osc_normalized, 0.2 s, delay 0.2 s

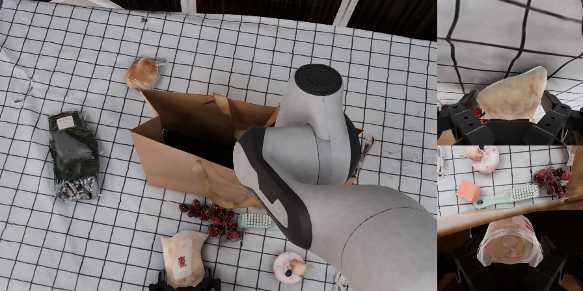R 479 -108 133, -18 0 -98, 11 99 -2, 81. L 260 65 14, 68 18 -71, -24 97 2, 85. Camera 207 -17 1111, 30 5 -95, 17 -99 0

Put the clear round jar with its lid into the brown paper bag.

[0.000, 0.000, 0.000, 0.000, 0.000, 0.000, -1.00, 0.000, 0.000, 0.000, 0.000, 0.000, 0.000, -1.00]
